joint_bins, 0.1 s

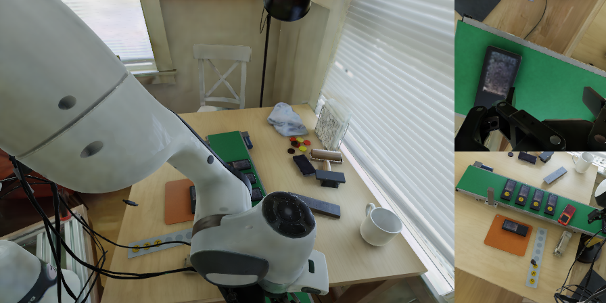R joints -24 20 -7 -133 2 154 -32, 449 -272 83, 1 -3 -100, -3 100 -3, 88. Camera 303 -359 679, 38 63 -68, 85 -53 -2

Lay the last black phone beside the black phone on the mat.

127 130 127 131 129 127 129 254
